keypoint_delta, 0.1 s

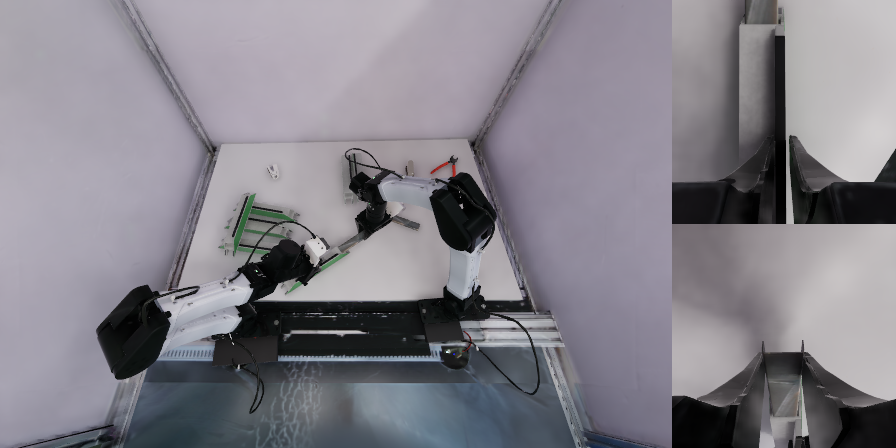R 77 812 422, 3 100 2, 57 0 -82, 26. L -81 797 295, 65 61 45, 57 0 -82, 7. Camera 852, -3 87 49, 100 3 0

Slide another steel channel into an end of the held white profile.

R477500484511501475481500516 L500500500496500506504500494
